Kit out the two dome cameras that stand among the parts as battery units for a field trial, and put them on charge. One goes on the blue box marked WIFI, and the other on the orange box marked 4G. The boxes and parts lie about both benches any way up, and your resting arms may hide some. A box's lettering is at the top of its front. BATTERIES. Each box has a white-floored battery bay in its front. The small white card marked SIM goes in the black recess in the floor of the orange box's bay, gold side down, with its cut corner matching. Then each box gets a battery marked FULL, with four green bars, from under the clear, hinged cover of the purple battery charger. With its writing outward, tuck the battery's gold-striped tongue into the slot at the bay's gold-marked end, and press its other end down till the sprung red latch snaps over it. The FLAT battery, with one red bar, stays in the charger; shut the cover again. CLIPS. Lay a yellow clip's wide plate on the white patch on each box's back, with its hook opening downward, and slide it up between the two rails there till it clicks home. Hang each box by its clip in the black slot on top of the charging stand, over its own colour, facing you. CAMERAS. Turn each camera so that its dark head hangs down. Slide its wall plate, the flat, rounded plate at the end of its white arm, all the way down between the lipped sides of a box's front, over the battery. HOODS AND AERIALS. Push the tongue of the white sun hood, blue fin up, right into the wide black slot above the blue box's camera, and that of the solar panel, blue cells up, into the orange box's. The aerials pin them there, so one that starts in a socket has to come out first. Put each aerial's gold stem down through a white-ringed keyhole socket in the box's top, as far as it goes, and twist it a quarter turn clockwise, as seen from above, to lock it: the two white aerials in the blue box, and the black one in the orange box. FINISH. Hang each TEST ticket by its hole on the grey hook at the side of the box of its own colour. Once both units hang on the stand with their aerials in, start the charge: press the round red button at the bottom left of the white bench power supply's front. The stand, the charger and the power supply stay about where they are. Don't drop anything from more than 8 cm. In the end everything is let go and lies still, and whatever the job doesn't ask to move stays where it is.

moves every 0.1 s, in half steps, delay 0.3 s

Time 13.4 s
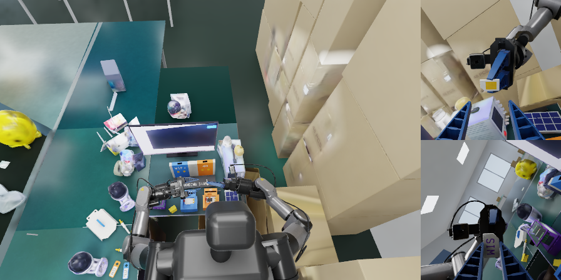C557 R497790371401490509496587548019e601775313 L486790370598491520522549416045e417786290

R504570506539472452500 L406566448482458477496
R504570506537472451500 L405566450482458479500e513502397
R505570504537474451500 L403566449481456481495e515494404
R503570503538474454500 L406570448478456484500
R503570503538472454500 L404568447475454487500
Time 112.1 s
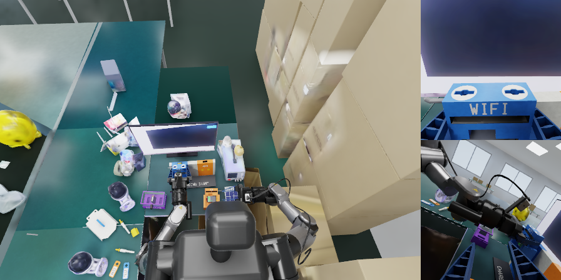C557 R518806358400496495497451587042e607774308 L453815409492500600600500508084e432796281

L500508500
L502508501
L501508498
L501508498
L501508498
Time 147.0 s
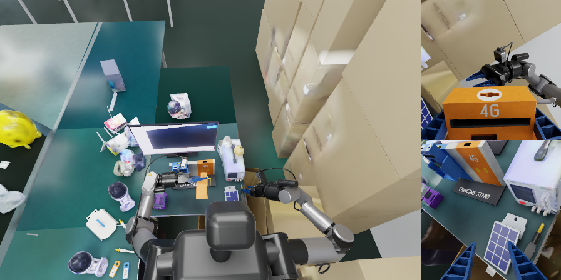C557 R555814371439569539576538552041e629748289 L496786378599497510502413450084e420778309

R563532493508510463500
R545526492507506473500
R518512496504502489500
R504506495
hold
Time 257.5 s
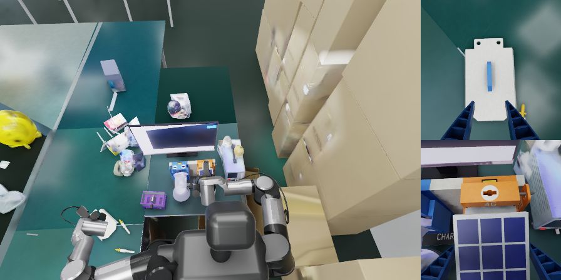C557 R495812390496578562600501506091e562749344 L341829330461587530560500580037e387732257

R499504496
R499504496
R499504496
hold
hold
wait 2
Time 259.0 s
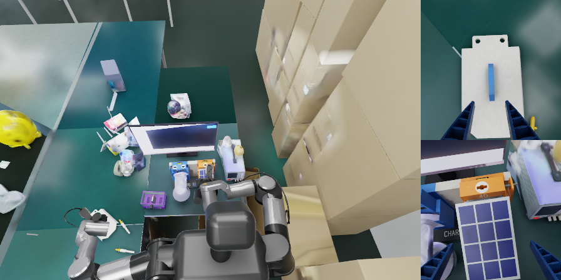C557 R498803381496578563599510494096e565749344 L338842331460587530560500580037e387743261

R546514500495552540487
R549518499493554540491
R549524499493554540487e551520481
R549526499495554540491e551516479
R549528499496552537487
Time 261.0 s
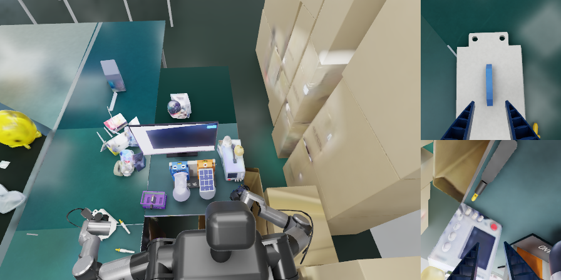C557 R544838380498583556416529454030e601780306 L337846332460587529560501580037e388748263

R537564495496542526500
R527544496497528516500
R513518500500514506500e478516476
R504506499e484512484
hold
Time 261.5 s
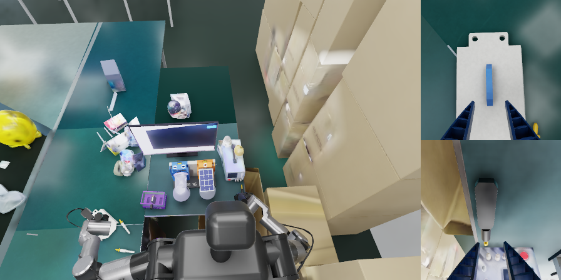C557 R554856380499584554400502496030e597788291 L337846332460587529560501580037e388748263

R503500503
hold
hold
hold
hold
hold
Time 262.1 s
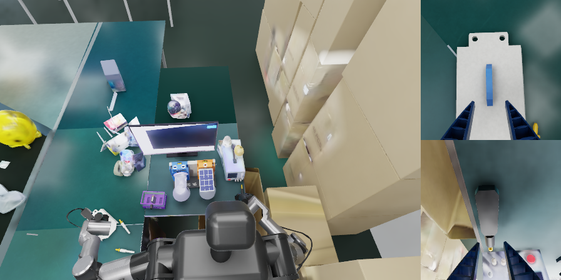C557 R555858380500584554400500500030e595790289 L337846332460587529560501580037e388749263

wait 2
L492520506
L484540511500498500500
L485542514
L486532516
L487524513
L490520511
L493516508
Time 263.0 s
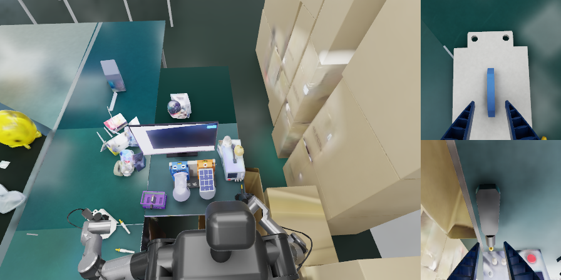C557 R555858380500584554400500500030e595790289 L334853334460587529559501580037e390755267

L496512507
L496508505
L498504506
L499502504501500498463
L499500502501500498463
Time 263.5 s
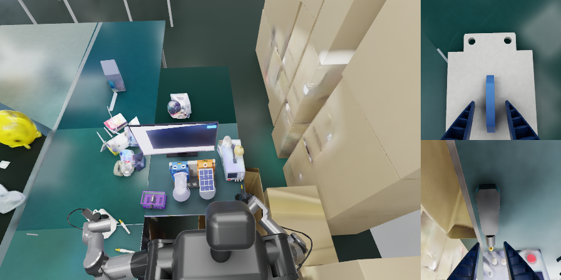C557 R555858380500584554400500500030e595790289 L332858335460587529559501581037e391759271

L497500501500498500478
L499500502500500500491
L499500502500500500491
L499500502500500500491
L501500503
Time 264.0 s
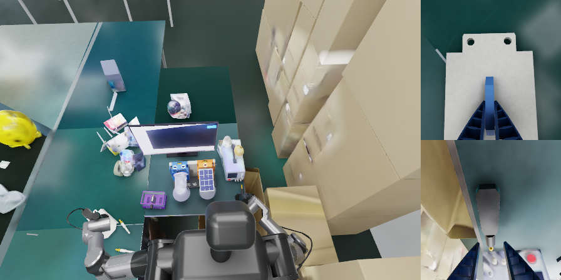C557 R555858380500584554400500500030e595790289 L332858336460587528559501581010e392760272

L501500503
L499500502
L499500502
L499468502
L501438503
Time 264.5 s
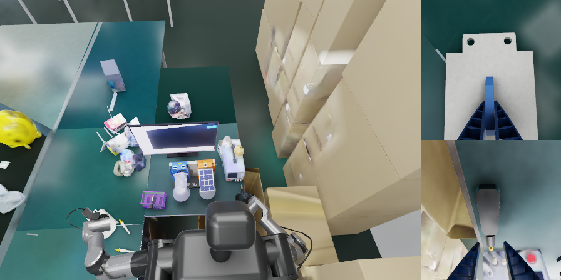C557 R555858380500584554400500500030e595790289 L332858336460587528559501581010e391759272

L497396501
L503376499
L544392514501512503491
L588422527501520503491
L615446529498526499491
L615450534497526501491
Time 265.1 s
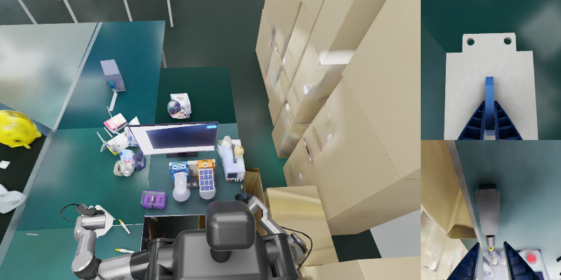C557 R555858380500584554400500500030e595790289 L335837337461587529560500580010e387744266

L617456536499524502491
L620458538502526501491
L622460540502526501491
L620460539500526500491
L623460543502526501491e498468546
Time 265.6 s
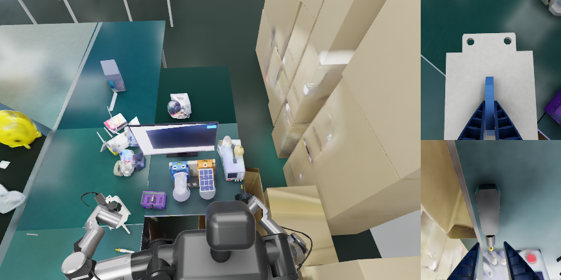C557 R555858380500584554400500500030e595790289 L364824345467587537575500566010e386730264

L623464541502526501491e499470554
L624466539499528502491
L623464543501526503491
L628464546504526501491
L634466548503526499491
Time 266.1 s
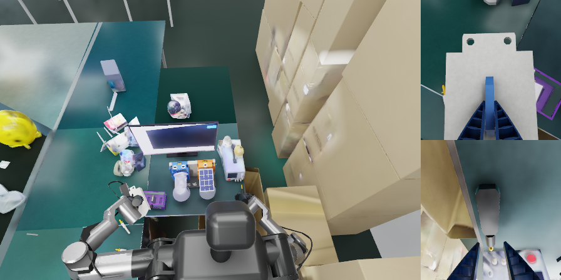C557 R555858380500584554400500500030e595790289 L395815355476587543588500548010e386726272

L634468548503526497491
L634470548503528497491
L632474546503528499491
L632476546504526499491
L619502541502524501491
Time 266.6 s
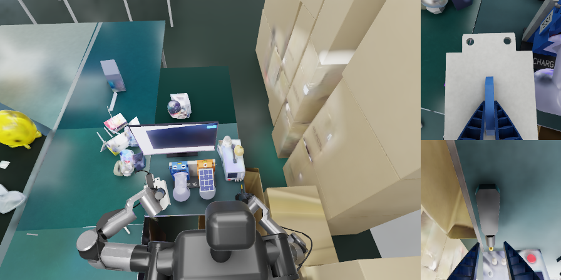C557 R555858380500584554400500500030e595790289 L427808365486587548596500528010e389743288

L606528535502522501491
L558544517500512500491
L518546504e509512505
L496528501e499498497
L494510498
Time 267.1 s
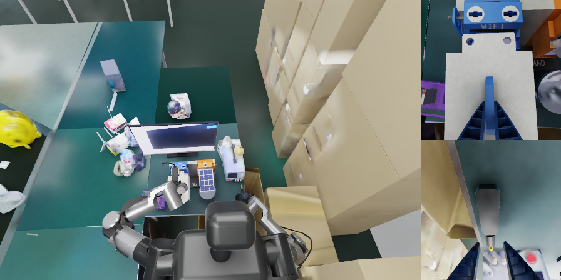C557 R555858380500584554400500500030e595790289 L456809374496586551600500507010e401757308

L497498503
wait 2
L498500506
L497500509
L498500506
L499500504
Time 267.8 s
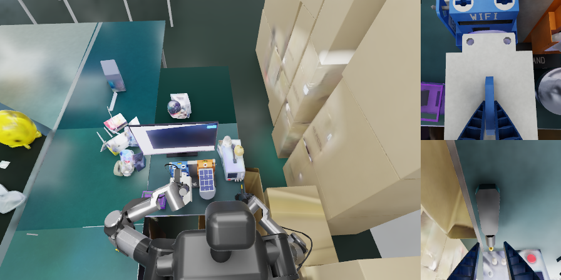C557 R555858380500584554400500500030e595790289 L457814374497586551600500507010e402758309

L498500506500498500491
L498500506
L500500506
L497500509
L498500506
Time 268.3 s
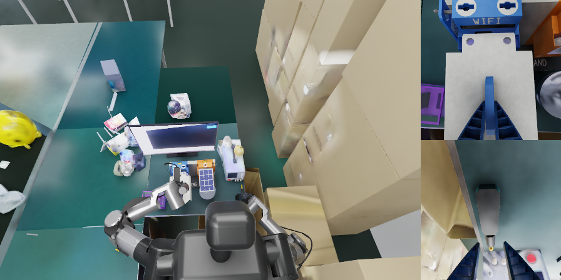C557 R555858380500584554400500500030e595790289 L456814376496586551600500507010e402758309

L500500506
L499500508
L500500506
L501500504
L502500507
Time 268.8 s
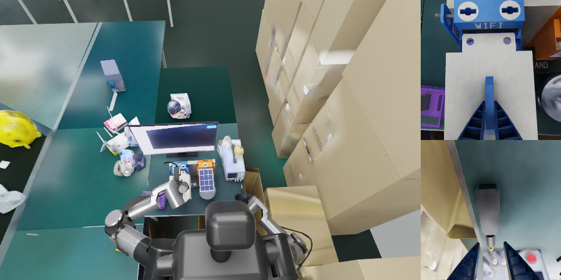C557 R555858380500584554400500500030e595790289 L455814378496586551600500508010e403758309

L502498507
L502498507
L500500500
L500500500
hold
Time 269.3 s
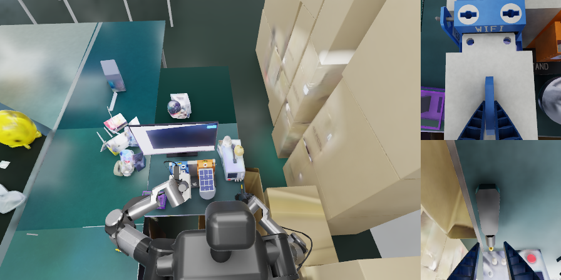C557 R555858380500584554400500500030e595790289 L455814379496586551600500508010e403758310

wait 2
L499498496
L501498490
L502500488
L500500487
L500500494
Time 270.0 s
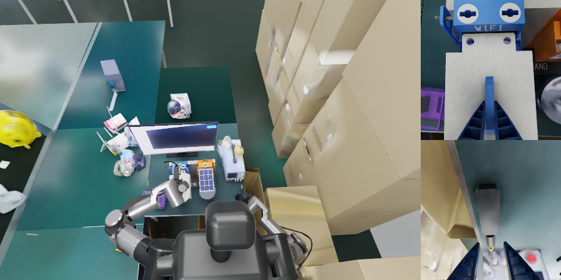C557 R555858380500584554400500500030e595790289 L456814378496586551600500508010e403758310

L500500500
L498500506
L499500508
L501500504
hold
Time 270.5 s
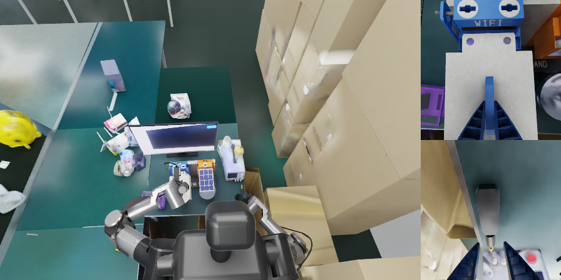C557 R555858380500584554400500500030e595790289 L456814377496586551600500508010e402758309

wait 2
L504502501499502497491
L504502506499502496491
L499500508
L497500509
L498500506
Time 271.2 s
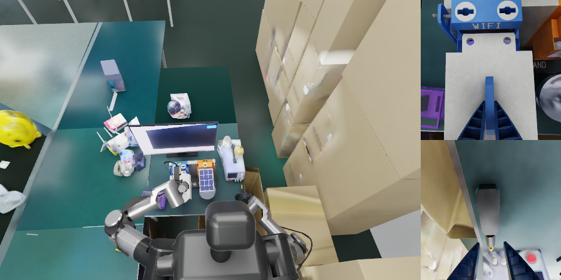C557 R555858380500584554400500500030e595790289 L456814378497586551600499507010e403758309

L499500508
L501498511
L500498513
L500500500
L500500500
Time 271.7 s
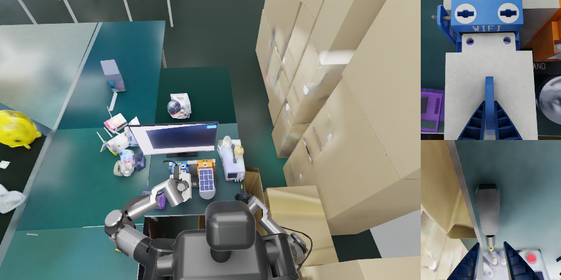C557 R555858380500584554400500500030e595790289 L456814379498586551600498507010e403758310

hold
hold
L497498501
L495498503501500503491
L496498507
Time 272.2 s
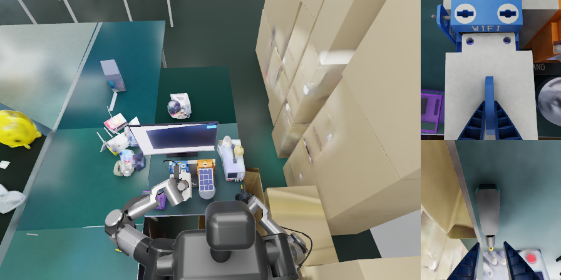C557 R555858380500584554400500500030e595790289 L456814380498586551600498507010e403758310

L497500508
L499500504
L501500504
L499500508
L500500506
L500500506
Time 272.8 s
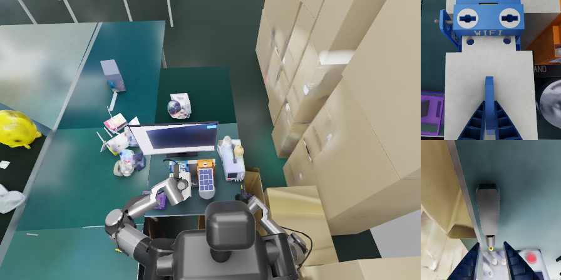C557 R555858380500584554400500500030e595790289 L455814381497586551600499507010e403758310

L499500508
L500500506
L500500506
L500500506
L501500504
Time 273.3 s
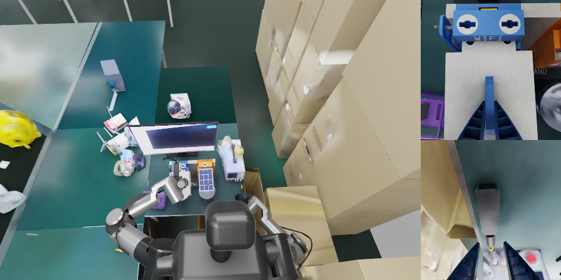C557 R555858380500584554400500500030e595790289 L455814383497586551600499507010e404757311

L500500506
L499500508
L500500506
L500500506
L500500506
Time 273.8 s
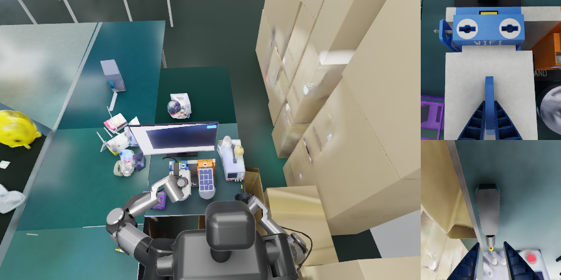C557 R555858380500584554400500500030e595790289 L455813384497586551600499507010e404757312

L500500506
L500500506
L500500506
hold
hold
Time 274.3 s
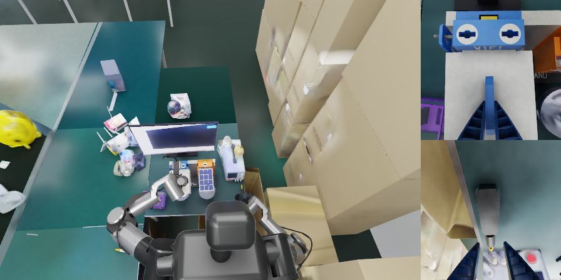C557 R555858380500584554400500500030e595790289 L455813386497586551600499507010e405757312

L500500500
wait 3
L500504500506500500515
L500506500510500501515
L499506497506500500512
L500506494
L499504496
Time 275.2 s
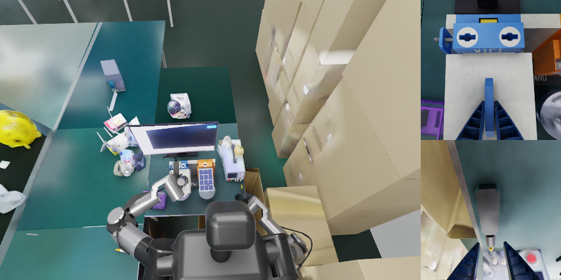C557 R555858380500584554400500500030e595790289 L455813387497584554600499507017e405758312

hold
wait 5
R502512507
R504522514
R503524516
R499522515
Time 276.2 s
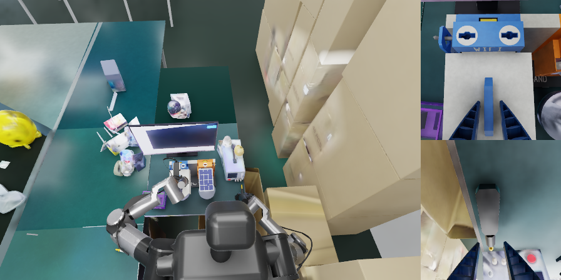C557 R555858380500584554400500500030e594790289 L455814386497583555600499507024e404759311

R497516509e482510498
R498512506e482510496
R501510504
R504508501
R501504503500500500470
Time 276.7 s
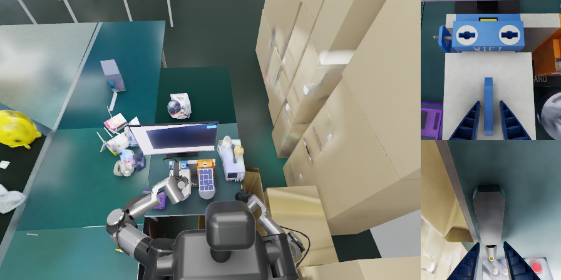C557 R555863384500584554400500499030e592791291 L455814386497583555600499507024e404759311

R501500503500500500470
R501500503500500500484
R502500501500500500487
R502498501500500500487
R500498500500500500487
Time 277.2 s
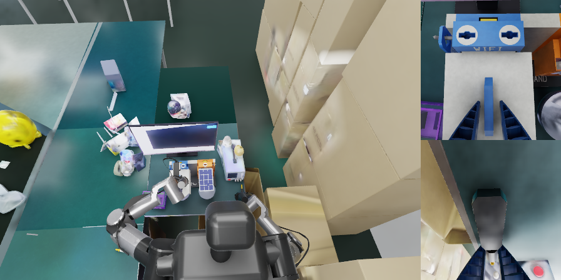C557 R555864384500584554400500500014e591792291 L455814386497583555600499507024e404758311

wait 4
R502470501 L501476485
R500440500 L502452469
R484404503507486498490 L487438449496512507500
R469382505513472494490 L469440433492522512500
R454374504521458488490e529484501 L439466423485534520500
R440378503524450485490e524484504 L419494414478546529500
R437384498524450485490 L411514412475546530500
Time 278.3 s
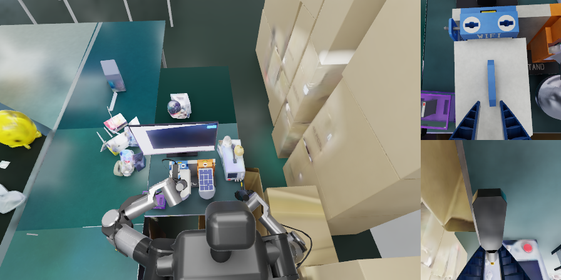C557 R553850384498583556400502493015e595789292 L453806377498585552600502501024e400752308

R435382498527448483490 L413520412474546527500
R432382496530446480490 L416530411474546527500
R430384494532446479490 L415534413476544528500
R429388493533444477490e515472537 L418544410474544527505
R429390493535444476490e512470542 L419550412474544527505
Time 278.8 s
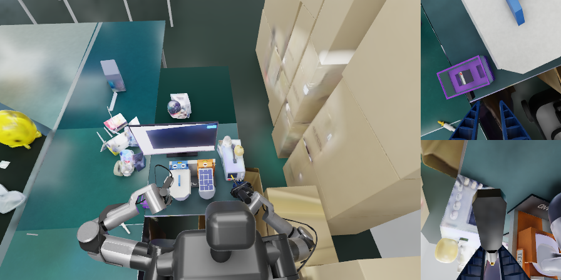C557 R538819384481571568414522453015e602783296 L433807355494594535588521458024e388733292

R432396495537448476490 L421556415474542527500
R433402493538448475490 L423562416475542525500
R436412489540448473490 L426566417477542524500
R438418490542450474490 L428570417477540524500
R442432489540452473490 L433574417475538523500
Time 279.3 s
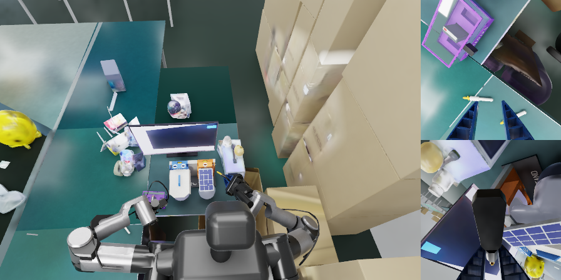C557 R521792382460556573453556431015e607774306 L412819333481596518556526421028e387721282

R444436492541452471490 L434578419475538523500
R451446494543454472490 L435582422478536522500
R454454498543454472490e506454525 L435584424478536522500
R460468500543456472490e506456521 L436586424478536522500
R461470504545456473490 L440588426479534520500
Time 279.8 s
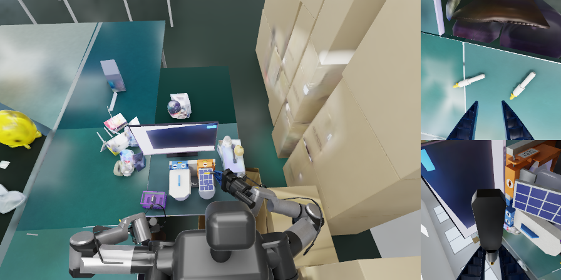C557 R505773379439542568500585448015e611761317 L394837314464593510517517403028e386727277

R468484506545458473490 L457566444485524514500e506558468
R472486510545458473490 L474544464491514510500e506540475
R477498513545460473490 L489520488497506503500
R479502520549460474490 L499506497
R486514525547460473490
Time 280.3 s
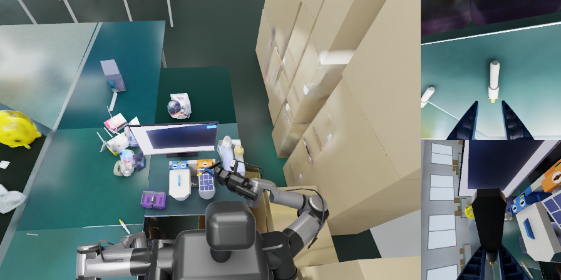C557 R495766378423534554537593494015e612747323 L379856297451587507488501401028e386741271

R488518530547460473490
R493524534545462477490
R501516528528478484490
R502522532532476481490
R496532537545462479490
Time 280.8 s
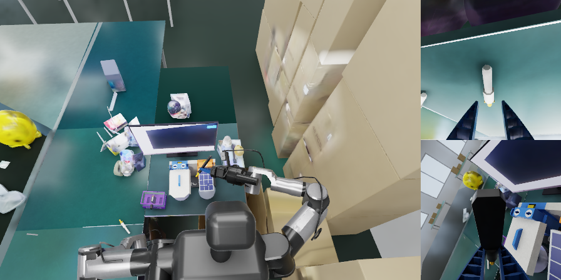C557 R489769382413533536548573548015e608729329 L379857296450587507486500401028e386743270

R505548550551458473490
R507558557551460475490
R509562562551460475490e438538536
R514572568548458476490
R515576575545458477490
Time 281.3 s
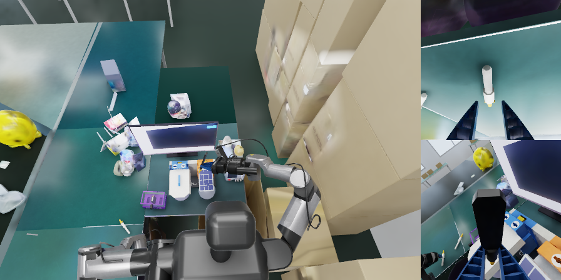C557 R490777392410538522537540584014e593715338 L379857296451587507486500401028e386743270

R513562557533470482490
R511544537521482488490e456566511
R505524516510492495490e484542503
R499508508
hold
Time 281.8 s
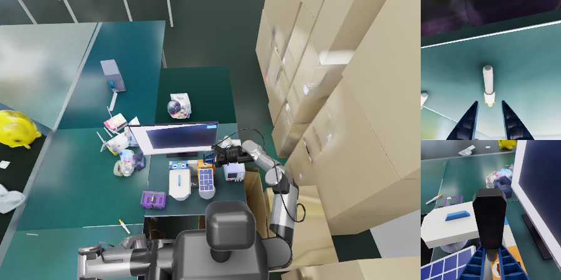C557 R493792407413549508509499600014e576728345 L379857296451587507486500401028e386743270

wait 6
R500502500
R502506501
R503508499
R503510499
R500510500e509522497
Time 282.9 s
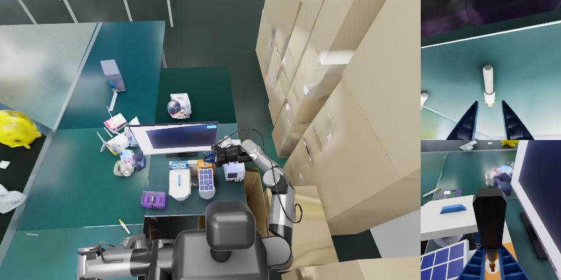C557 R493794408413550508507497600014e574733346 L379857296451587507486500401028e386743270

R500510500e509524497
hold
R504506501
R502510501
R501508498
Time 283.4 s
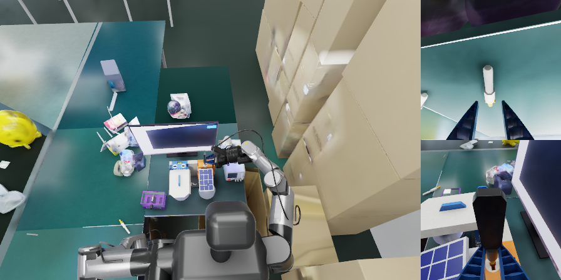C557 R493796408413549508507496600015e575736345 L379857296451587507486500401028e386743270

R499508497
R500508500
R502508501
R500508500
R500510500
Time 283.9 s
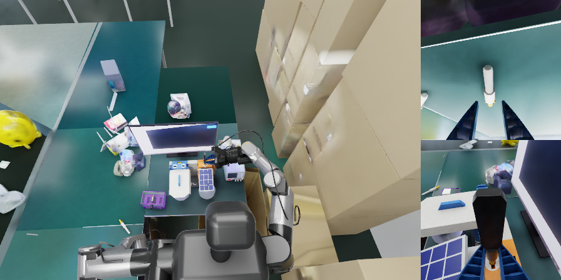C557 R493798408413549508507497600015e574738345 L379857296451587507486500401028e386743270

R501506498
R501506498
R502508501
R502508501
R500508500
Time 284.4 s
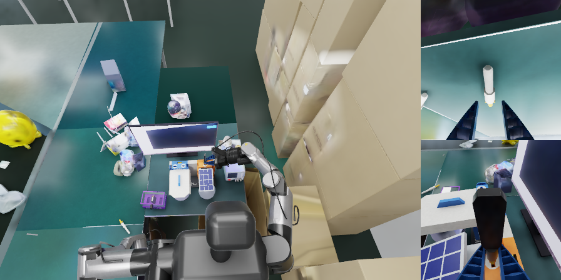C557 R493800408413549508507497600015e573739345 L379857296451587507486500401028e386743270

R500508500
R500506500
R500506500
R500510500e503514497
R500510500e503512497
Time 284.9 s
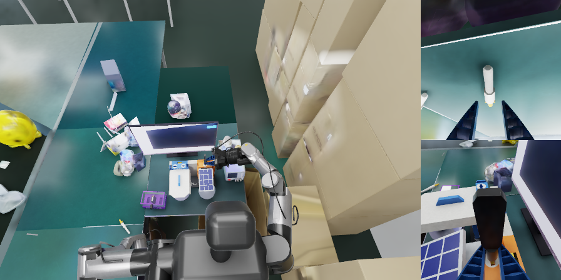C557 R493802408413549508507497600015e573741345 L379857296451587507486500401028e386743270

R500500500
R500500500
hold
hold
R500502500500500500514
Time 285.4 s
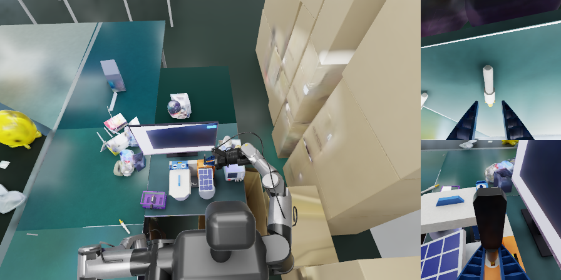C557 R493802409413549508507497600015e573742345 L379857296451587507486500401028e386743270

R500502500500500500508
R500500500500500500506
hold
hold
hold
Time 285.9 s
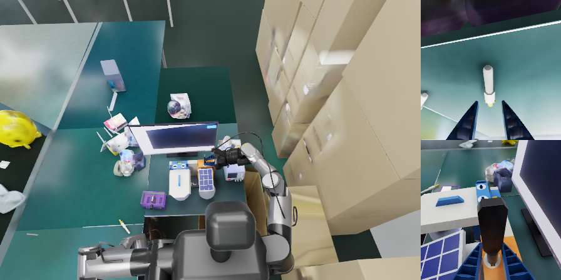C557 R493802409413549508507497600023e573742345 L379857296451587507486500401028e386743270

R502506501
R502512501
R499512497
R497510497
R498504499500498500477
R498502499499498502477
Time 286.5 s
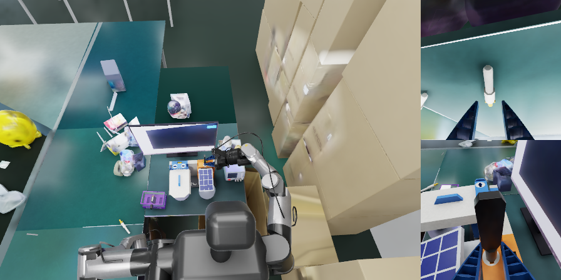C557 R493803409413549508507497600023e572743345 L379857296451587507486500401028e386743270

R498500499500500500486
R498500499500500500486
R499498497500500500486
R501500498
R500500500
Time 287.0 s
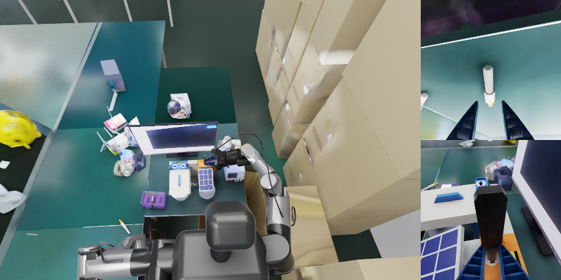C557 R493804409413549508507497600015e571744345 L379857296451587507486500401028e386743270

hold
hold
hold
hold
R500500500500516500490
